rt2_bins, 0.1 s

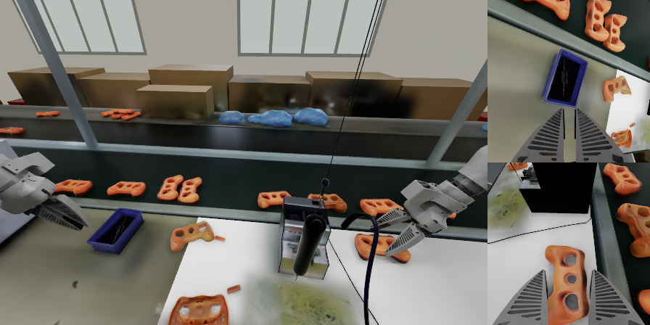R 268 -407 45, 1 52 -86, 99 -9 -5, 81. L 256 477 139, 10 -41 -91, 12 -90 42, 19. Base. Camera -117 27 579, 84 -1 -54, -1 -100 0

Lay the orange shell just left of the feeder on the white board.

0 128 128 133 128 128 128 82 128 128 128 128 128 128 211 128 128 128
